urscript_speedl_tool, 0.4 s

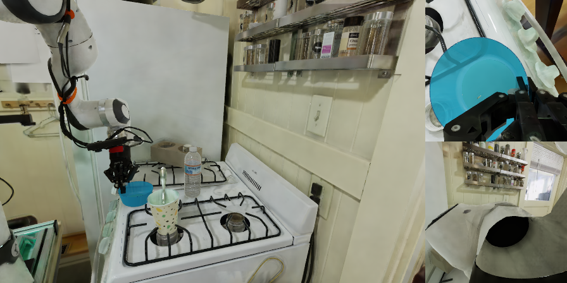R -310 418 687, 18 85 -50, -95 27 12, 5. Camera 482, 1 30 95, 100 -5 0

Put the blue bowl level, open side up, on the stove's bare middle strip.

speedl(in_tool([0.000, -0.001, 0.001, 0.00, -0.01, 0.01]), a=5)
rq_move(167)
